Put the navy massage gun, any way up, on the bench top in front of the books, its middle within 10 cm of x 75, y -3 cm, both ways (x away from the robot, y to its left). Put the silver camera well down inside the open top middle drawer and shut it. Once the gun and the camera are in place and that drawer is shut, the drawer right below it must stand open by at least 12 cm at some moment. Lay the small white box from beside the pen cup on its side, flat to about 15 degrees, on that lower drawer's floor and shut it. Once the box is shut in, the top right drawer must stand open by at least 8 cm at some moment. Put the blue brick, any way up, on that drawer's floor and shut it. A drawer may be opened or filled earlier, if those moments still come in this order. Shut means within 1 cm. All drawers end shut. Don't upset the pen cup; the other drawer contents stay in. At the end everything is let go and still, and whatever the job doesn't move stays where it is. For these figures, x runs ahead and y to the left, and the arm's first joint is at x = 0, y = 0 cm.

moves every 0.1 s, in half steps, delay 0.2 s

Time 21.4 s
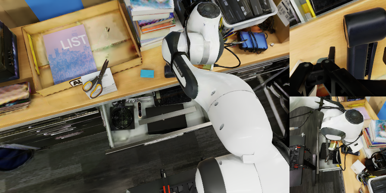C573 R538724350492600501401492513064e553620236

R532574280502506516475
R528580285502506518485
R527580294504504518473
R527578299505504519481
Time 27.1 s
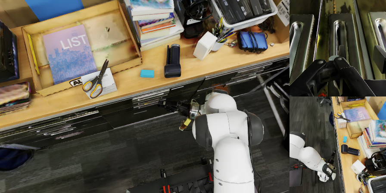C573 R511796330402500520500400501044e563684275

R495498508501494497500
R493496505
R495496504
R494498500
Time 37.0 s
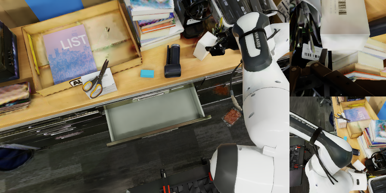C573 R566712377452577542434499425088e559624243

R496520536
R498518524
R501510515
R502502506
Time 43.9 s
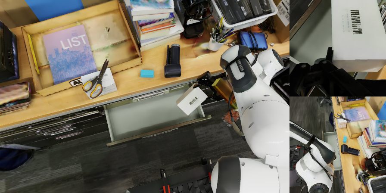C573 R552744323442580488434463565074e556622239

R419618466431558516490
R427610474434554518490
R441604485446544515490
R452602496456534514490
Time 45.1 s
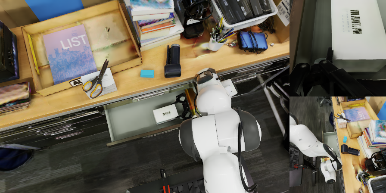C573 R533802318426564479472499596074e548659268

R495508508
R495514504
R497514503
R496514501
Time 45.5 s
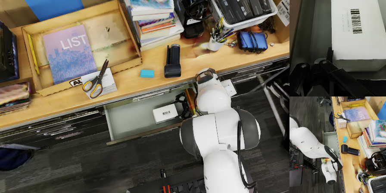C573 R533802319425563480472498596073e549662270

R496514501
R497514499
R497514499
R497514499
R497514499
R497514499
R503504501497502497514
R505492502497502497507
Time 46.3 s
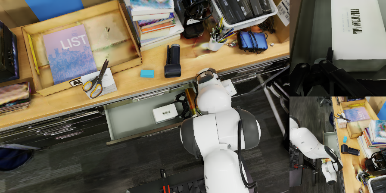C573 R533802319424562480472498596073e549662270

R522456503497502497513
R536418504497502497508
R553390489504498499496
R564370470511494500494
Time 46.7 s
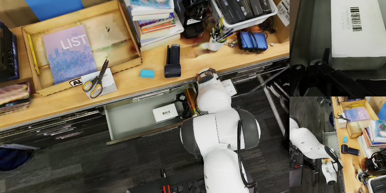C573 R535802320425563481473497596087e550661269

R571380425529488502470
R573398386544482503477
R576422353559478504460
R575436337565474504460
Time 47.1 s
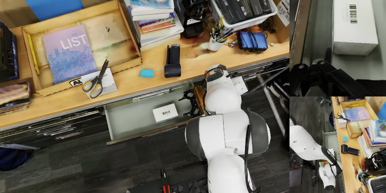C573 R548791317427567487465480592063e554650265

R566450342568476505460
R565468340566476501460
R541500379559480504460
R518524421551484505468
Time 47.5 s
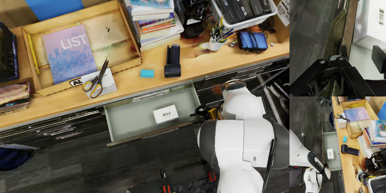C573 R560789300428569499454454576032e559642261

R497550469539488503477
R482572498529490502486
R474558522515492501495
R474536539507494502500
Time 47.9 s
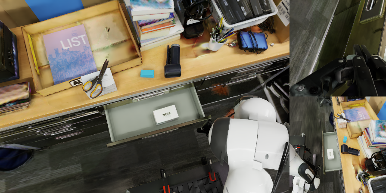C573 R564798292426567511450436558000e564645262

R479510548
R482492551
R486484550503502501500
R484482550
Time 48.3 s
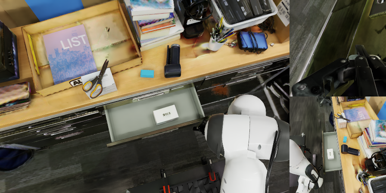C573 R561803297426566510448434554000e564650266

R475482577521508505500
R467482603539510509500
R459482628560510514500
R456480637571508519500
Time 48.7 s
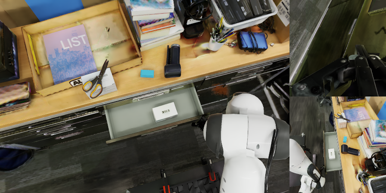C573 R559804305426565517449429548000e565653267

R453476645578508522500
R453476647581506524500
R455474640576504521500
R459474632571504519500
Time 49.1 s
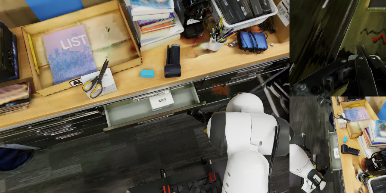C573 R553804323423548541456413520000e570660270

R466474610552502515500
R472472591534500511500
R478472568520498508500
R483472553510498505500
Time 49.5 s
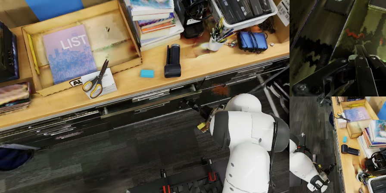C573 R549804339422530555462408495000e574671273

R485470542506498504500
R487470535504498505500
R488472532
R488472532
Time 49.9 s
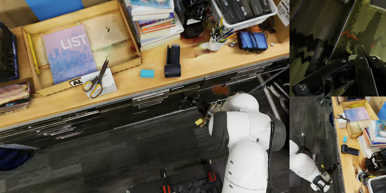C573 R547804344421527555462408491000e574674273

R489472528
R491472522
R492472518
R493472515
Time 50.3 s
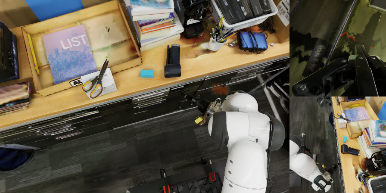C573 R547804346421526555462408489000e574675273

R492472514
R492472514
R492472514
R492472514
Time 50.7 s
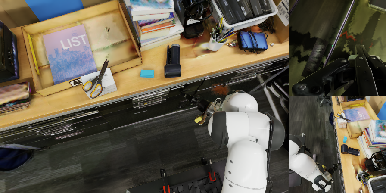C573 R547804346421526555463408490000e574675273

R505472483
R515470454499502504500
R545462443498506507514
R573458437499512509500
R612444457500518513508
R635434479502524516500
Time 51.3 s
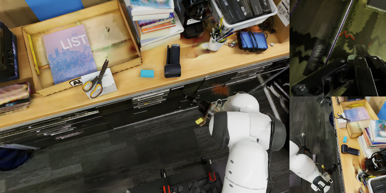C573 R553803343422524558465406492012e579674272

R651426500501528521504
R656422513500530523506
R657424522498530524511
R655426529498530524505
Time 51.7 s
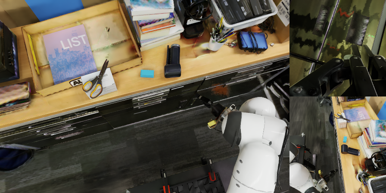C573 R573796344429517569472404495018e587673270

R652430532498528524512
R652432532499528526507
R652434532499528526512
R652434532499528526507
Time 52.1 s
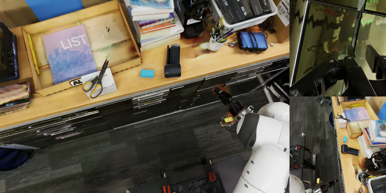C573 R598787351441510580482402498029e597672266

R648438533501528525512
R642442533501526525506
R607456536499520520507
R574470539499514515500
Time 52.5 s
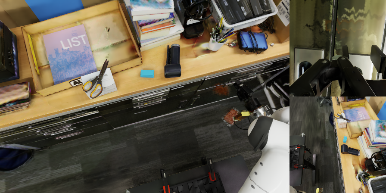C573 R623778357455502589493400499043e604672263

R530488547497506510500
R500500551496502508500
R488508536496500506500
R488512519
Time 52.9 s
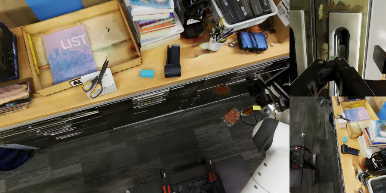C573 R633773364461499592499400498044e606673261

R493512505
R497510499
R497508497
R497506497
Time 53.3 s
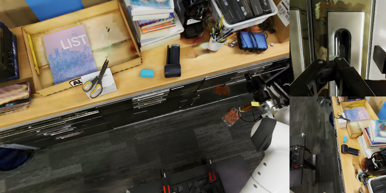C573 R632774366461499592500400499044e606675262

R497504497
R495502498
R495502498
R495502498
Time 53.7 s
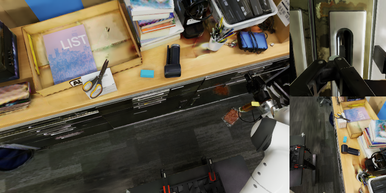C573 R632774366461499592501400500044e606675262

hold
hold
hold
hold
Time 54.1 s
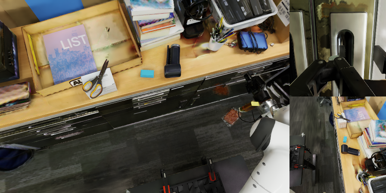C573 R631774366461500592501400500044e605675262

R495496508
R490494521499498498500
R490494525
R491494529
R495494527
R498496524
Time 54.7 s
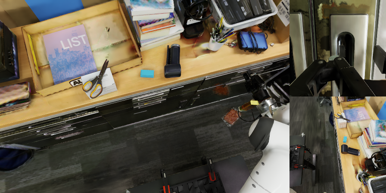C573 R630774369459501591500400501044e604675263

R501498519502502499460
R504500516502502499460
R503500514503502501460
R503508514500504500467
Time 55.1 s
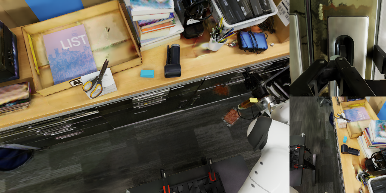C573 R629773370459501591499400500033e604675263

R506508504500504500468
R509506495500504500468
R513504478
R519502463
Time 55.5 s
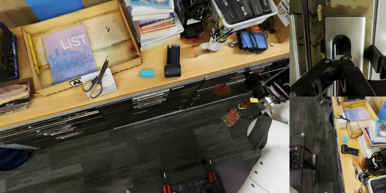C573 R629773370458500591500400500032e604674263

R524502438
R531500414
R537500391
R541500374
R543500367
R545500367
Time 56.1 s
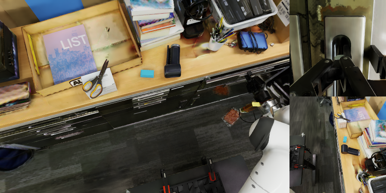C573 R632773360458500591500400500032e606672261

R541500374
R540500383
R535500398498506501490
R533500409498506501490
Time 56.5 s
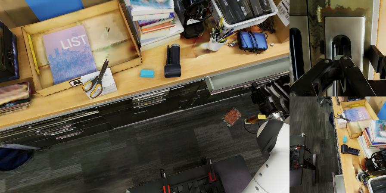C573 R636773346457500590500400500032e609670258

R525500435498506501490
R520500455498506501490
R515500471498506501490
R513500478
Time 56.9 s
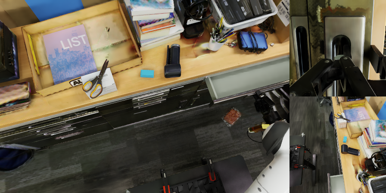C573 R638773338457500591500400500032e611668256

R514500480
R514500480
R514500480
R514500480
R515500476500506500516
R515500471500506500516
R520480456500506500516
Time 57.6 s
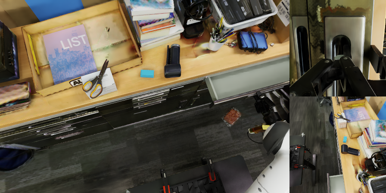C573 R638773337458500591500400500032e612668256

R521458446500504500510
R506412457501500496500
R489370474503498490500
R449352495499488468504
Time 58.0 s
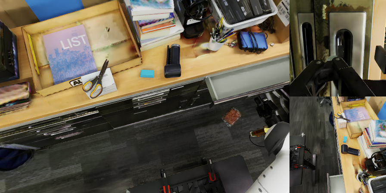C573 R642772332459503591499400503048e611664255

R412352509493480447500
R375366520488474426508
R353374524486470416505
R344380521486466409509
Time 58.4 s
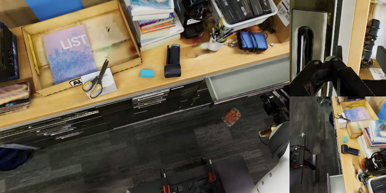C573 R636755334453515587478403505053e602647251

R345382512486466409505
R346388505491462410509
R349392500491460412505
R347406494494454415507
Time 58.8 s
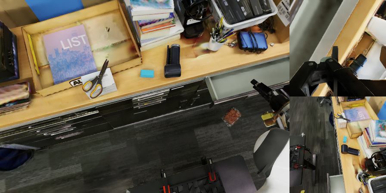C573 R616739342453547575436424507063e581625240

R344420493498450418500
R335438490500442423500
R330454490499436428500
R325470487499432434500
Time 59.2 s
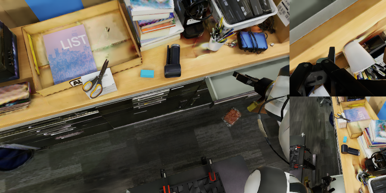C573 R590726345462571560408462487070e569613224

R323482488501428438500
R323490488500426441500
R323494488500424442500
R324494490498424443500
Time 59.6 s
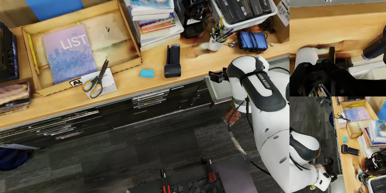C573 R562723346468583545412492454070e564611218

R323494494498424443500
R325492500499424445500
R326494506499426445500
R327500510497426444500
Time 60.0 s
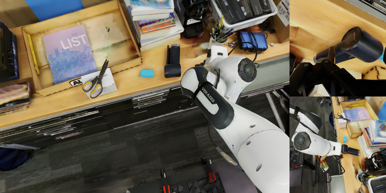C573 R537722345477591535434512426070e560611218

R328506514496426442500
R347518519493432447500
R367530525493440451500
R410554533495456463500
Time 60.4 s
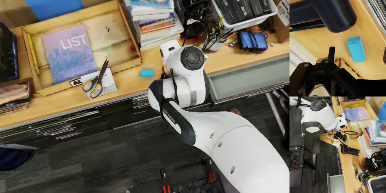C573 R509721344491595530471526408070e552613222

R443574538496470472500
R478592538496482482500
R497602537496490489500
R501574532497492492500
